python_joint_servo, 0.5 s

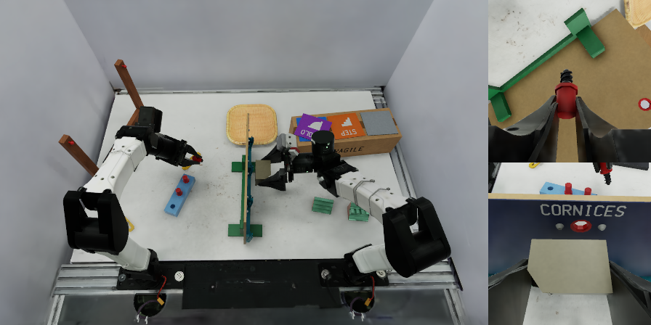R joints 21 81 43 17 -64 -18, 263 -39 185, 4 99 -16, 100 -4 0, 64. L joints -6 91 72 -50 25 -71, 331 172 156, 29 -45 -84, 79 -38 47, 17. Camera -161 5 959, 51 1 -86, -1 -100 -2
right.servo_j([0.375, 1.411, 0.745, 0.293, -1.115, -0.320])
right.gripper.move(0.064)
left.servo_j([-0.102, 1.583, 1.256, -0.871, 0.443, -1.242])
left.gripper.move(0.017)

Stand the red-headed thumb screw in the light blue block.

right.servo_j([0.375, 1.411, 0.741, 0.293, -1.115, -0.320])
right.gripper.move(0.023)
left.servo_j([-0.065, 1.503, 1.348, -1.334, 0.018, -0.993])
left.gripper.move(0.000)
